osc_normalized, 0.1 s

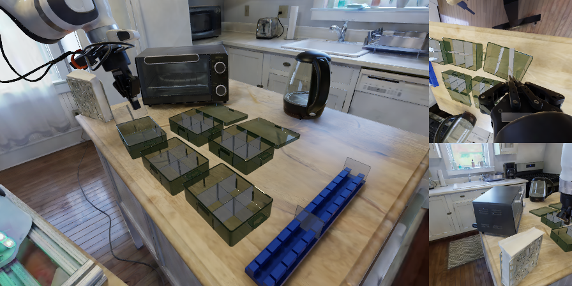R 430 -7 115, 2 -28 -96, 16 95 -28, 2. Camera 9 -560 384, 71 45 -54, 52 -85 -4

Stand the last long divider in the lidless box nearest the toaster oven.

[0.003, -0.014, -0.003, 0.032, -0.008, -0.032, 1.00]
